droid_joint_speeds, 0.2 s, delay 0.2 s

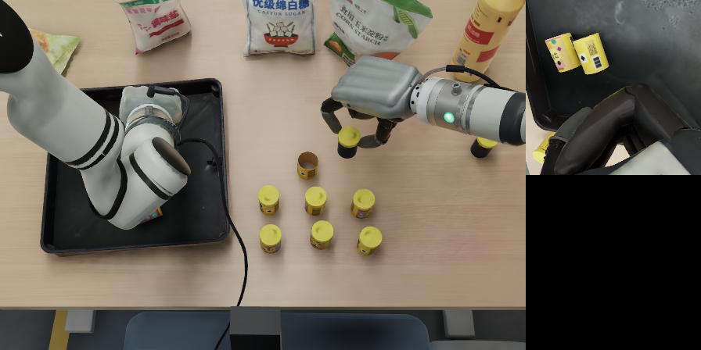R joints 64 -80 -15 -74 -92 49 11, 390 -112 110, -34 28 -90, 53 85 6, 29, tips -19 95 120, -35 120 144, -32 75 86, -48 77 74, -62 75 62. L joints -90 -94 1 -93 -32 65 39, 386 149 71, -22 -15 -96, 97 9 -23, 44, tips 4 90 125, 20 129 145, 21 76 82, 37 80 72, 54 79 61. Camera 6 -17 867, 39 3 -92, 2 -100 -3

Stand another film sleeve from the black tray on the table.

[0.11, -0.06, -0.06, 0.15, -0.16, 0.04, 0.22, 0.80, 0.000, 0.000, 0.000, 0.000, 0.000, 0.000, 0.000, 0.000, 0.000, 0.000, 0.000, 0.000, 0.000, 0.000, 0.000, -0.27, -0.22, -0.08, 0.74, -0.99, 0.00, 1.03, 0.53, 0.000, 0.000, 0.000, 0.000, 0.000, 0.000, 0.000, 0.000, 0.000, 0.000, 0.000, 0.000, 0.000, 0.000, 0.000]
